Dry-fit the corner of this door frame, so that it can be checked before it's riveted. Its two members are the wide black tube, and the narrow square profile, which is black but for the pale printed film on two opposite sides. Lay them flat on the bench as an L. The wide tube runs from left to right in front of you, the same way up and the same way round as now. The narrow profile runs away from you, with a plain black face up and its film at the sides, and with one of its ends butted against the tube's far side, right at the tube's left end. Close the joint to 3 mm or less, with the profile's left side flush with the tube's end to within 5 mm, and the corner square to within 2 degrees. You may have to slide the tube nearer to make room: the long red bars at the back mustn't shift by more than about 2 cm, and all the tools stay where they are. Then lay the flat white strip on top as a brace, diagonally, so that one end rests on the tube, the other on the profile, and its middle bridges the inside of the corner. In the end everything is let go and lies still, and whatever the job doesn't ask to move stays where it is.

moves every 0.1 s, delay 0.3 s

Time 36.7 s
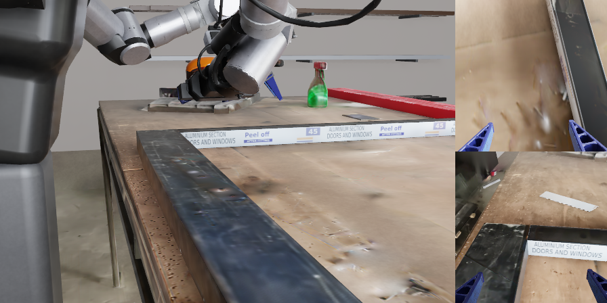C512 R485530517463529588592501539091e503467401 L534537589557582510509505401066e437495564

L486504505500502504500
L488504505500501504500
L488504504500501504500
L486504504500502504500
L485505505500502504500
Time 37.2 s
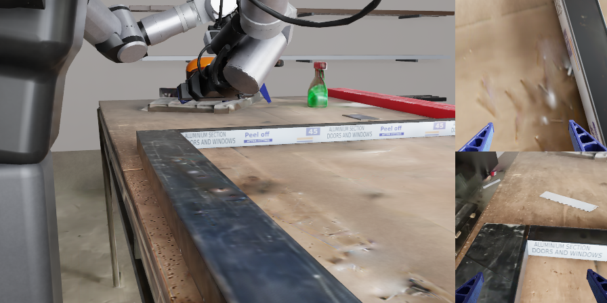C512 R485530517463529588592501539091e503467401 L527539591551586508506506400066e435494565

L485505505500501504500
L485505504499501504500
L486505504499502504500
L485505505500502505500
L487504504500501504500
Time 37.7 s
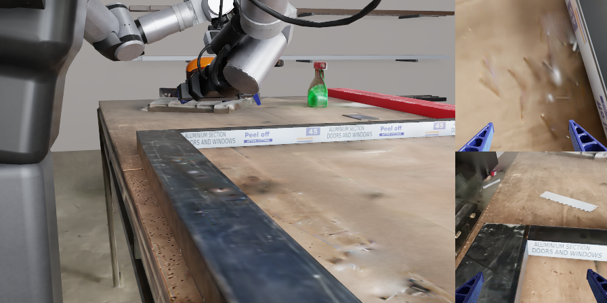C512 R485530517463529588592501539091e503467401 L520541592545589506502506400066e433493567

L488504504500501504500
L486505504500502504500
L485505505500502504500
L485505505500502505500
L486504504499502505500
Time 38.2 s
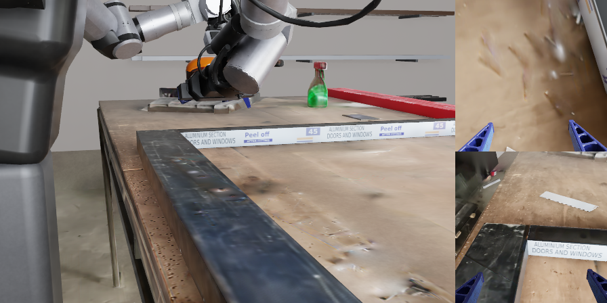C512 R485530517463529588592501539091e503467401 L514543594539592505498506400066e431491568

L486504504499502504500
L486504505500501504500
L487504504500501504500
L488504503500502503500
L486505504500502504500e493493505
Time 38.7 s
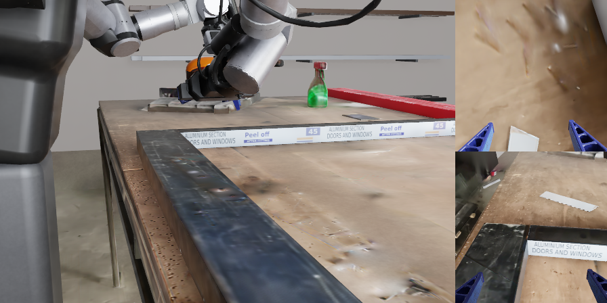C512 R485530517463529588592501539091e503467401 L507545596532595503493505400066e430490569

L485505504500501505500e494491505
L485505506500501505500
L486504504500502504500
L486503504500502504500
L485504504500502504500
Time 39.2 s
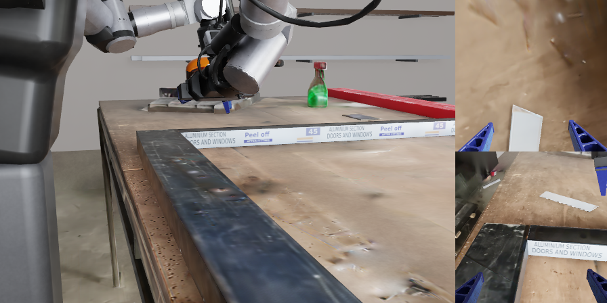C512 R485530517463529588592501539091e503467401 L500547598524597502490505401066e428487570

L487504504500501504500
L487505504500501504495
L487504504499502504495e496492503
L485504504499502504500e495490504
L485504506501501504500
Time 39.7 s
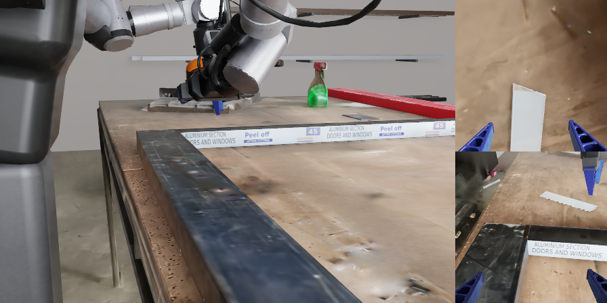C512 R485530517463529588592501539091e503467401 L494549600518598501486504401065e426486571

L485505505500502505500
L486505504500502505500
L488503504500501503500
L488503504500502503500
L492502502
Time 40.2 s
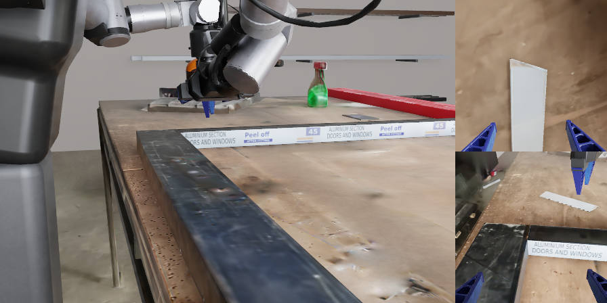C512 R485530517463529588592501539091e503467401 L486551602510599500482502402061e425484572

L494504502500500502500e498493502
L493506502e498493502
L493506503500500502500
L494506502500501502500
L495505501
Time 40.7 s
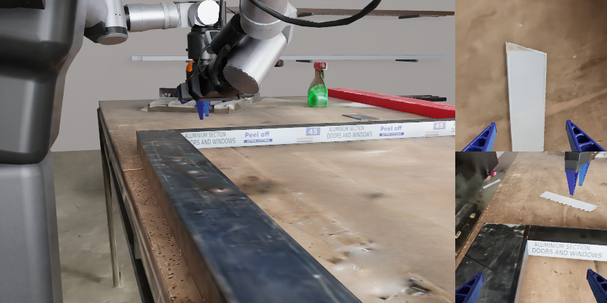C512 R485530517463529588592501539091e503467401 L482553603506600500480501402061e424483572

L495505501500500501500
L495505502500500502500
L496504502
L498503501
L497503501500501501500
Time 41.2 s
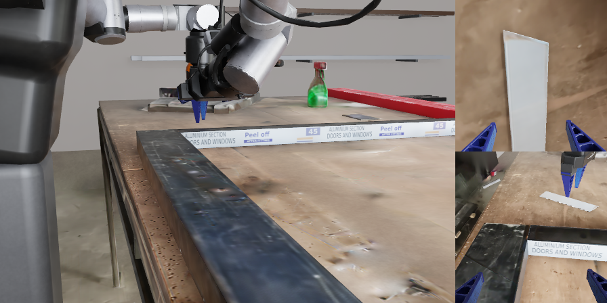C512 R485530517463529588592501539091e503467401 L480555604503600500479501402061e424483573

L496504501e499495501
L497504501e499494501
L497501502
L498502501
L497502501500500501500
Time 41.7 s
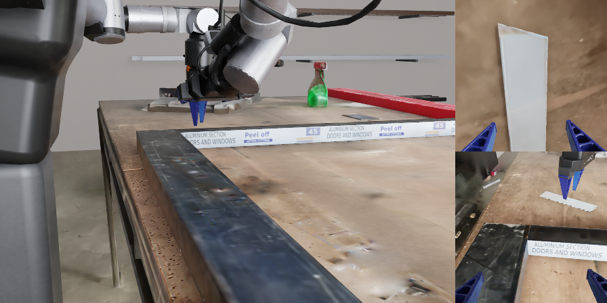C512 R485530517463529588592501539091e503467401 L478557604502600500478500402061e424482573

L497503501
L498503501
L498503501500500501500
L497503501
L498502501
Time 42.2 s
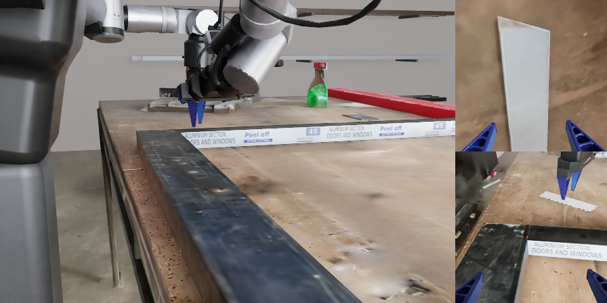C512 R485530517463529588592501539091e503467401 L477558604501600500478500402061e423482573

L498502501
L498501501
hold
hold
hold
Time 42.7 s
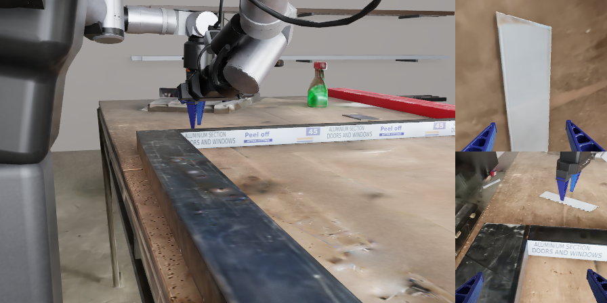C512 R485530517463529588592501539091e503467401 L476559605500600500478500402061e424482573

L499501501
L499502501
L499503502
L498503502
L498503501499500500500
L498503501
L500503501
L501504500
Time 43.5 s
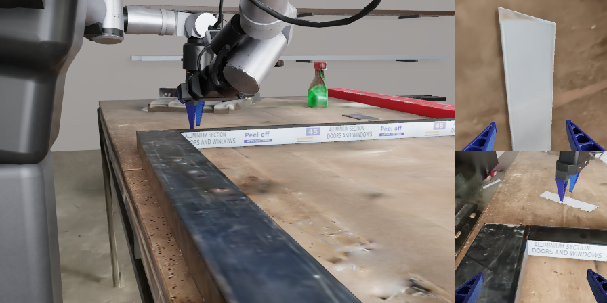C512 R485530517463529588592501539091e503467401 L476560606500600500478500403061e423483573

L501504500
L500504500
L500504500
L500504500
L499504500
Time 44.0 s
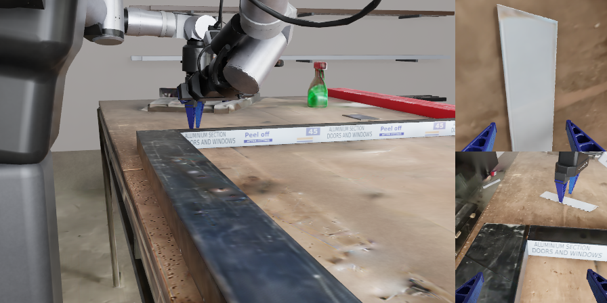C512 R485530517463529588592501539091e503467401 L475562606500600499478499402061e424483572

L500504500
L499504500
L499504500
L499504501
L500505501
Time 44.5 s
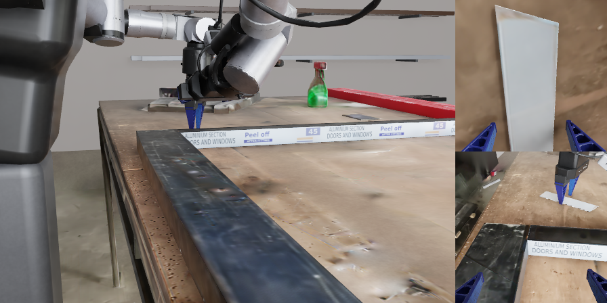C512 R485530517463529588592501539091e503467401 L476563606500600499478499402061e424484572

L500500500
L500500500
hold
hold
L500501500500500500491
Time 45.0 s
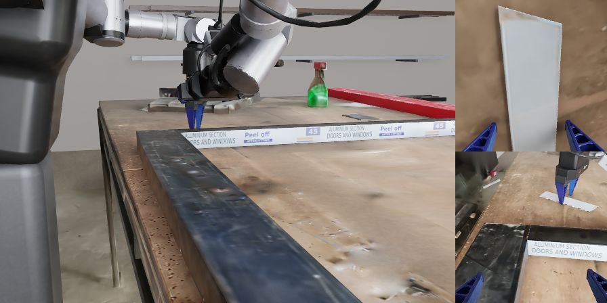C512 R485530517463529588592501539091e503467401 L476563606500600499478500402060e424484572

L500502500500500500491
L500502500500500500460
L500502499500500500460
L499502499500500500461
L499502499500500500461
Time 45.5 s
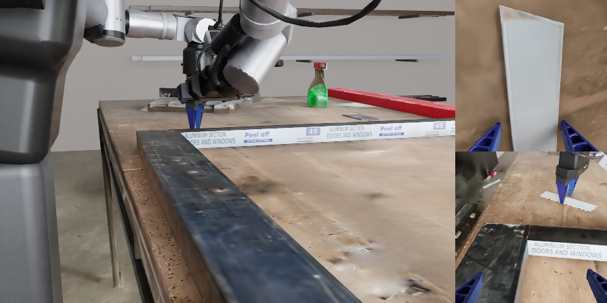C512 R485530517463529588592501539091e503467401 L476563606500600500478500402046e424484572

L499502499500500500461
L499487499
L499473499
L502465498
L504467492
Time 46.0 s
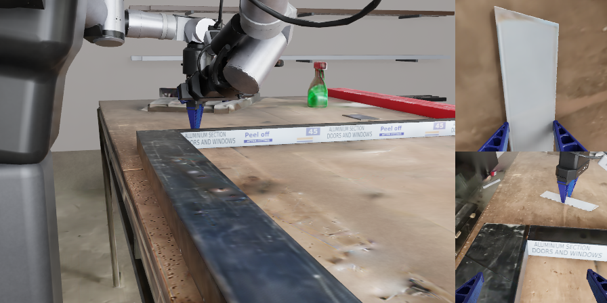C512 R485530517463529588592501539091e503467401 L476563606500600500478500402040e424483572

L504471484
L504474478
L501486486
L501496496
hold
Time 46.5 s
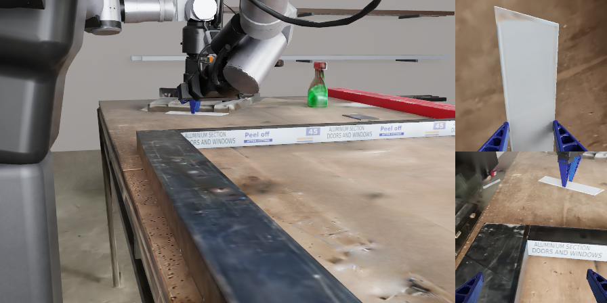C512 R485530517463529588592501539091e503467401 L476548601500600500479500402040e421477574

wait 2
R502498494 L500500495500497500490
R504497489 L501500491500494500490
R505496486 L501500489500494500490
R503496486 L501500489500494500490
R504496487 L500500489500494500490e496491501
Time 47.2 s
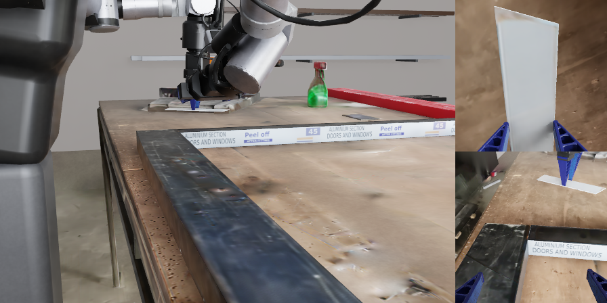C512 R486529516463529588592501539091e503467399 L477546597500600500481500402040e419475574

R502497491 L500499492500496500490e497489501
R503497490e499502487 L500499493500496500490
R503496488e499503485 L501500490500494500490
R505494488 L501500489500493500490
R503494487 L501500489500494500490
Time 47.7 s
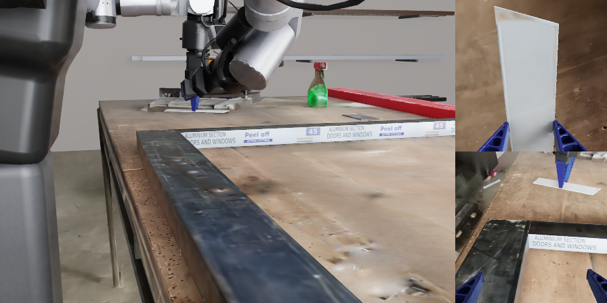C512 R488528510462529588592501539091e503464394 L477546592500600500492500400040e418474575

R504495487 L500500489500494500490
R503497491 L500500492500496500490e498493501
R503497490 L500500492500496500490e499492501
R503496487e497501486 L501499491500494500490
R505496486e497502485 L502499489500494500490
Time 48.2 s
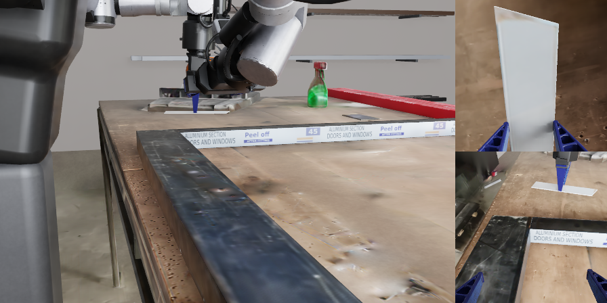C512 R490525503463529588592501539091e502463387 L477546586500600499504499400040e418473575

R504494488 L502499489500493500490
R503494488 L501500488500494500490
R502496491 L501500491500496500490
R503497490 L500500491500496500490
R503496488 L501501490500494500490
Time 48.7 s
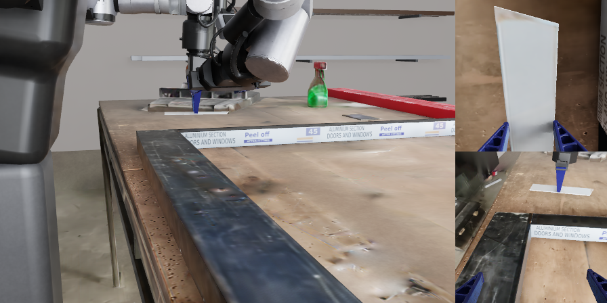C512 R492523497463529588592501539091e501463381 L478546581500600500516500401040e417472575

R504496487e496501487 L501501488500494500490
R504496487e496503486 L501500488500494500490e500494500
R504494487 L500500489500494500490e500493500
R503496491 L501499493500496499490
R502496491 L501500492500496499490
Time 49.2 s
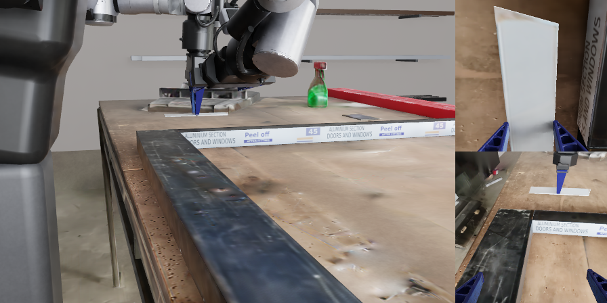C512 R493521491463529588592501539091e499461377 L478546575500600499526499404040e417472575

R503496488 L500500490500494500490
R505496486 L501500489500493500490
R504496487 L502500489500493500490
R504496487 L502500489500494500490
R503497490e496503491 L501500492500496500490
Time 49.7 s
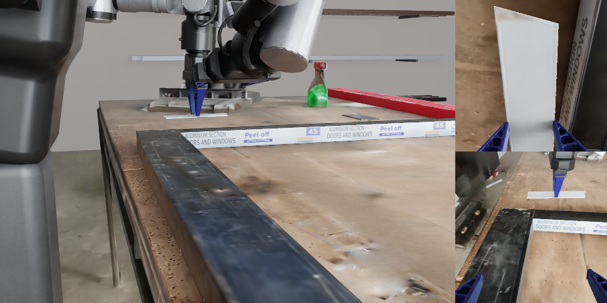C512 R495519485463529588592501539091e497460372 L478546570500600499537499407040e417470575

R501499496e498505494 L501500491500496500490
L501500488500493500490
L502500485500492500490
L502500486501492500490
L501500490500495500490
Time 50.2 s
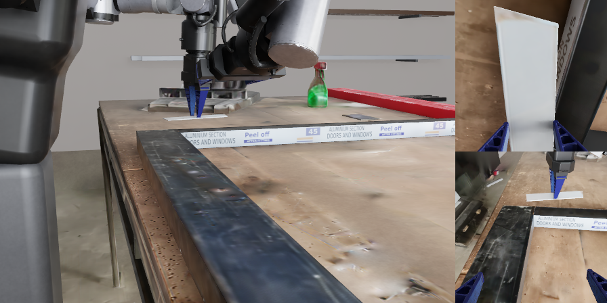C512 R496518481463529588592501539091e495460368 L478547565500600499547499412040e418471575

L501500490500496500490e502496500
L501500487500493500490e503496500
L502499486500492500490
L502500486500492500490
L501500490500495499490
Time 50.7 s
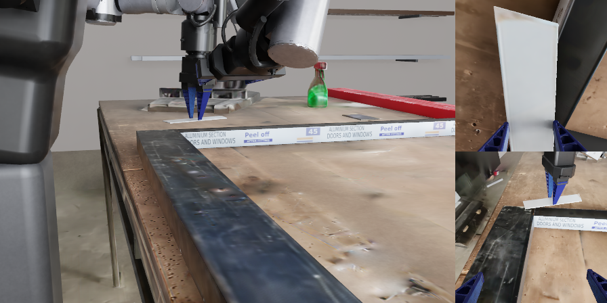C512 R496518481462529588592501539091e495460368 L479547558500600500559500419040e420472575

L501500490500495499490
L501500488500493500490
L502500486500493500490
L502500486500492500490
L501500490500495500490
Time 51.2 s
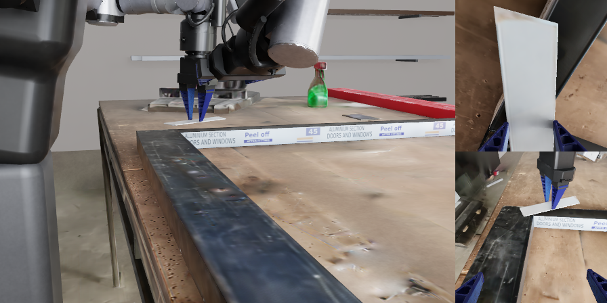C512 R496518481463529588592501539091e495460368 L479547552500600499569499428040e421472575

L501500490500495500490
L501500488501493500490
L502500486500493500490e506497499
L502500486500492500490e506496499
L501500491500495499490
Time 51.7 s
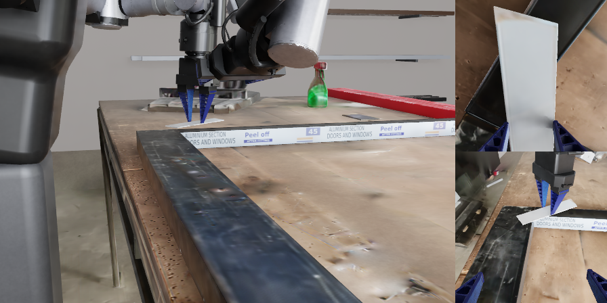C512 R496518481463529588592501539091e495460368 L480547546500600499578500438040e423474574

L501505492500497499490
L501510493501496500490
L500512492500496501490
L500508496
L501505499
